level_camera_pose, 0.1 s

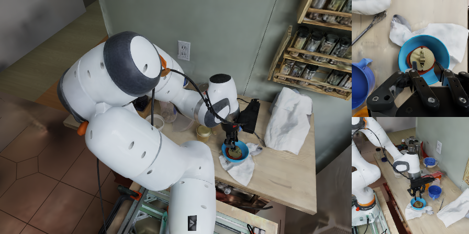R 249 770 491, 31 94 -13, -40 1 -92, 38. Camera 854, 0 77 64, 100 0 0
R562692373531594487460501408038

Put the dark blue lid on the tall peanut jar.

R553685373532594488466499406038
